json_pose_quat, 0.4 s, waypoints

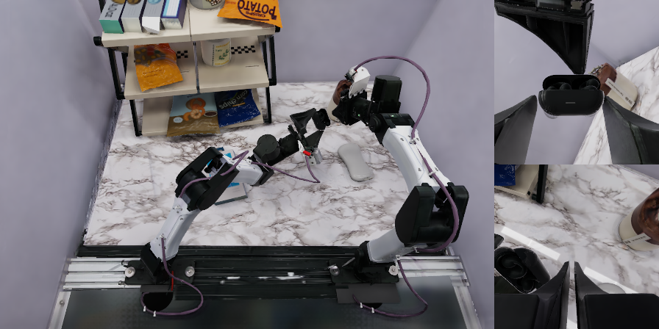R 441 -237 227, 77 43 -48, 49 -87 0, 4. L 401 -175 211, 38 -87 31, -38 -45 -81, 69. Camera -184 54 959, 50 -1 -86, -1 -100 1
{"right": {"position": [0.441, -0.237, 0.227], "rotation": [0.129, -0.832, -0.215, -0.495], "gripper": 0.004}, "left": {"position": [0.401, -0.175, 0.211], "rotation": [0.057, 0.272, -0.519, 0.808], "gripper": 0.069}}

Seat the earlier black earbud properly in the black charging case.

{"right": {"position": [0.441, -0.237, 0.228], "rotation": [0.132, -0.832, -0.214, -0.495], "gripper": 0.005}, "left": {"position": [0.405, -0.172, 0.213], "rotation": [0.044, 0.275, -0.523, 0.806], "gripper": 0.028}}
